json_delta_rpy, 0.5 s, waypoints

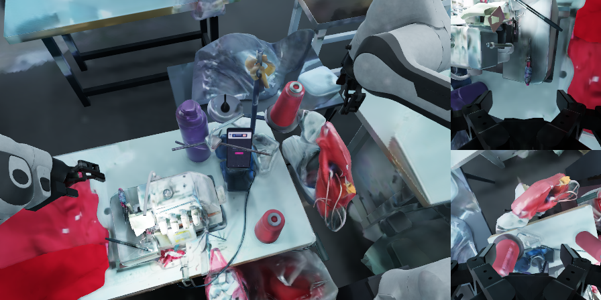R 472 -247 401, 6 2 -100, -94 34 -5, 85. L 473 438 252, 3 -39 -92, -8 92 -39, 85. Camera 53 176 1048, 47 -13 -87, -27 -96 0

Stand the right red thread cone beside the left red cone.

{"right": {"position": {"x": 58.5, "y": 43.8, "z": 12.9}, "rotation": {"roll": 2.5, "pitch": -0.3, "yaw": -12.1}}, "left": {"position": {"x": 0.0, "y": 0.2, "z": 0.0}, "rotation": {"roll": 0.0, "pitch": 0.1, "yaw": 0.0}}}
